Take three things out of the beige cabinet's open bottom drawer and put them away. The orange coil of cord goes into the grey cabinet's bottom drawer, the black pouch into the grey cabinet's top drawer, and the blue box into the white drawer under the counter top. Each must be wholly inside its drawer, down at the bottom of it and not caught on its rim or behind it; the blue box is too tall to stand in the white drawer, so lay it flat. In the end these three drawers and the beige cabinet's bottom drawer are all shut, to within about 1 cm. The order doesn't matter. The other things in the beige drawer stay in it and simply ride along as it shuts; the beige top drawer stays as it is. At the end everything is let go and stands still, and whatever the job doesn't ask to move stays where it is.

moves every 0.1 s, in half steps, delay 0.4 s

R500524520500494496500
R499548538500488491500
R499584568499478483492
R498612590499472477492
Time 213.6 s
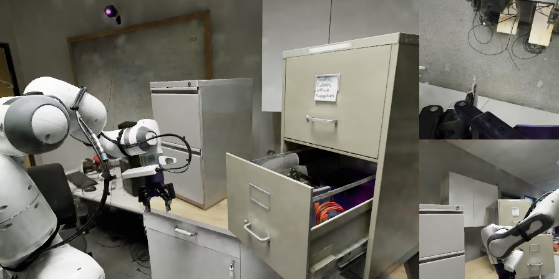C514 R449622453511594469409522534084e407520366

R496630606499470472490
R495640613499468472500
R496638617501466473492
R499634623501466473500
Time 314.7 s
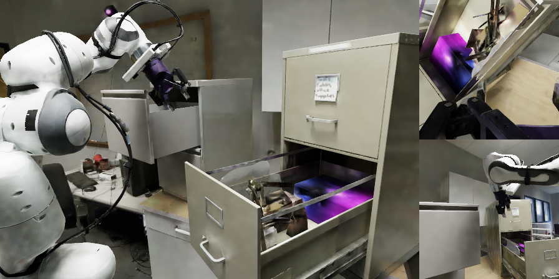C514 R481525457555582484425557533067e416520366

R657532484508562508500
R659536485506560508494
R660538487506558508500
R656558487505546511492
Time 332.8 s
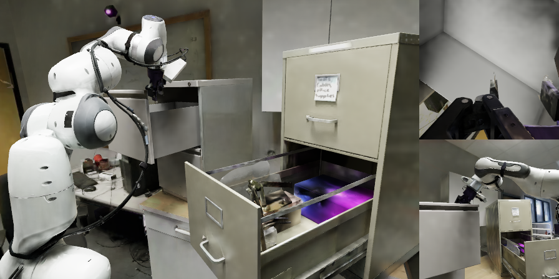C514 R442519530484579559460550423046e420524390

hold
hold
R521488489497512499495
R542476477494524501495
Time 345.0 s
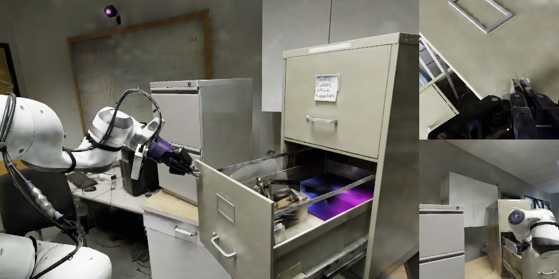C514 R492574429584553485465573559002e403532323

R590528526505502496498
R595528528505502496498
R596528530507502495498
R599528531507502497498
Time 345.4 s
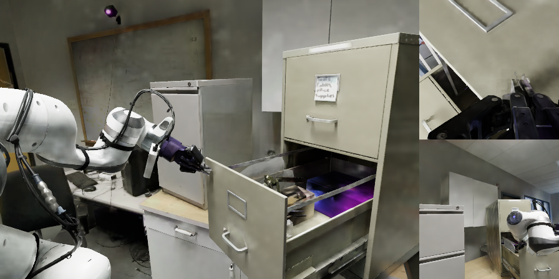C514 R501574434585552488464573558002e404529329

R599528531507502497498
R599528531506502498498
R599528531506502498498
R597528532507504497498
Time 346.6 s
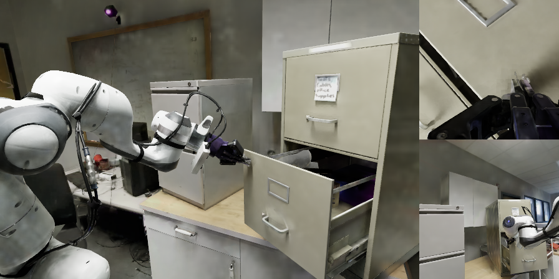C514 R536574453589546499463573558002e416521355

R598526536509504496498
R598526536509502496498
R601526537509502496498
R601524537509502496498
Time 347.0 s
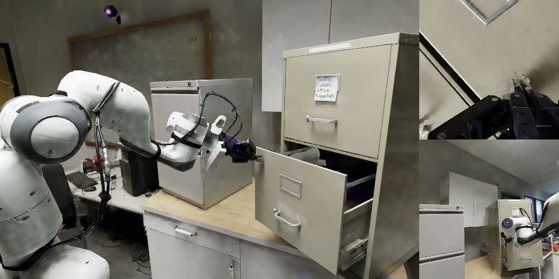C514 R547574460590544503463573558002e421521366

R601524537509502496498
R599524538510504498498
R594524535509506500498
R591524533510508502498
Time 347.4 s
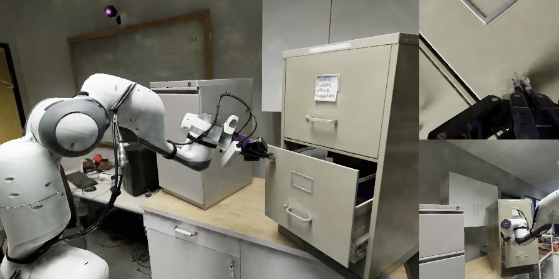C514 R559574466591541506463573558002e426522377

R580522528508508503498
R572520525506506504498
R561518519506506504498
R552516514506506504498
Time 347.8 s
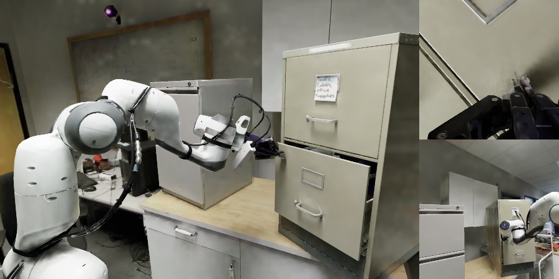C514 R571575473592539508464573558002e432526387

R541514508506506504498
R500500500500500500499
hold
R491500495
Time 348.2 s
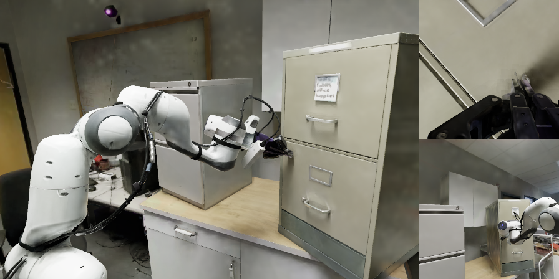C514 R579576478592539508464573559002e437530394

R491500495
R491500495e495496493
R470500482
R450500471
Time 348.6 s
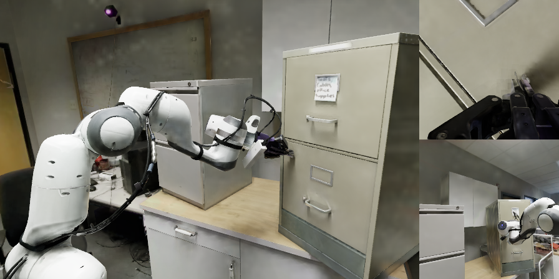C514 R580576478592539508464574557002e438530395

R421494454505502502521
R393492435509504505521
R380488419509506507540
R375488408509510507533
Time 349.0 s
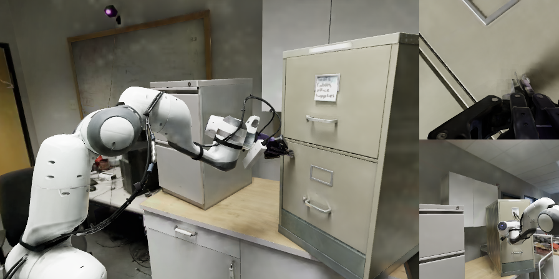C514 R580576478592538508464575556002e438530395

R373490405509510507540
R372494407508510508540
R383500416508510508540
R394504422508508508537
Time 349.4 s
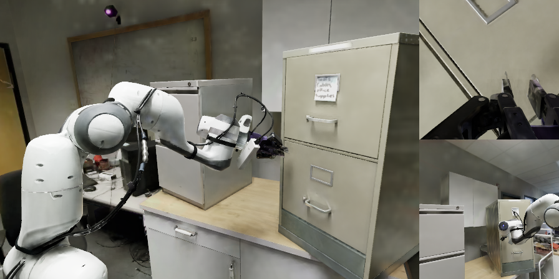C514 R571573476593536510464576554026e433526388

R417510436508508508529
R440516448507508506521
R455518456507508506513
R463520464504508505505
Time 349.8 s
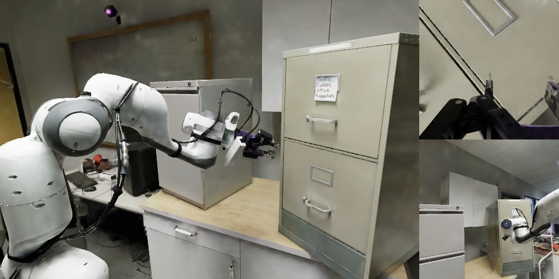C514 R561569469593536510465576555054e427522377

R466518467506510504500
R469516468506510504500
R470514472506508504500
R477510477503504503500
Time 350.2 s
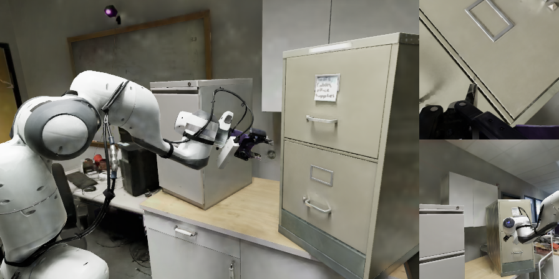C514 R555569465592537511463575555084e423521370

R485508485
R494506492
hold
R503502503
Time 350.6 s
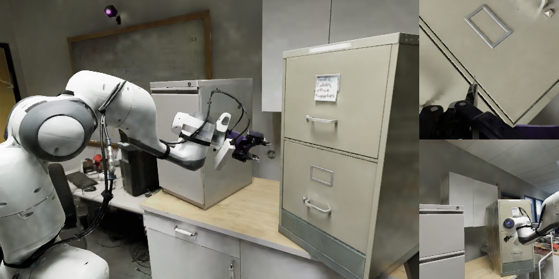C514 R552570462592538508465574558084e422521367

R507500506
R507500506
R507500506
R507500506
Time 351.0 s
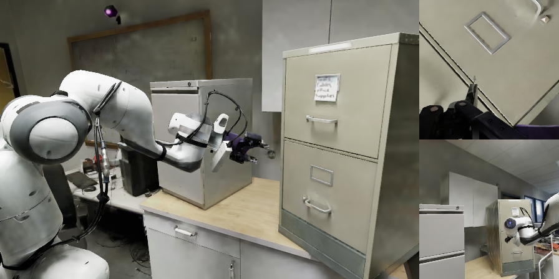C514 R550571460592539508464573558084e421520364

R507500506
R507500506
R507498506
R504496505
R503496503
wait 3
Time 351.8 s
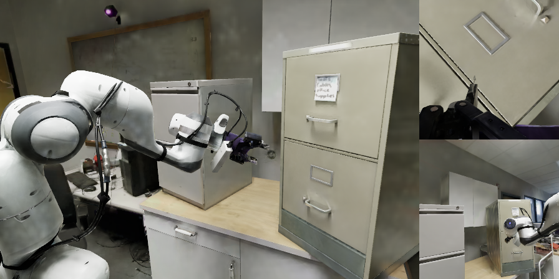C514 R550571461592539508464573558084e421520365

hold
hold
hold
hold
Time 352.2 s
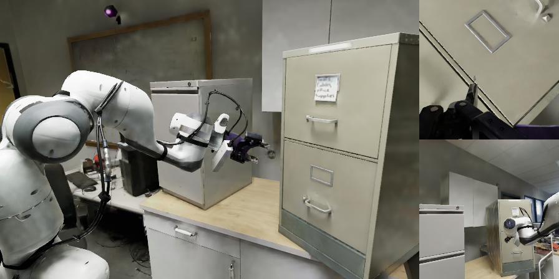C514 R550570461592538508465573558084e422520365

hold
hold
hold
hold
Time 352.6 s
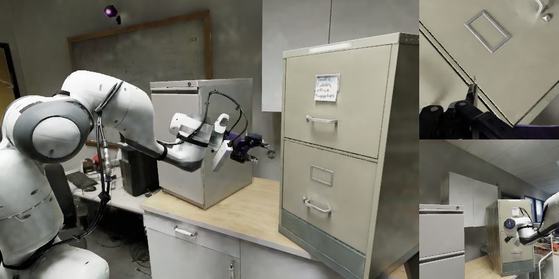C514 R550570461592538508465573558084e422520366

hold
hold
hold
hold
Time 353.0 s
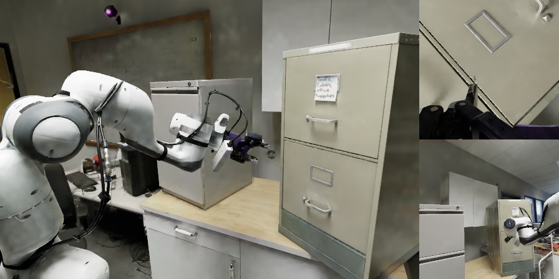C514 R550570461592538508465573558084e422520366

done
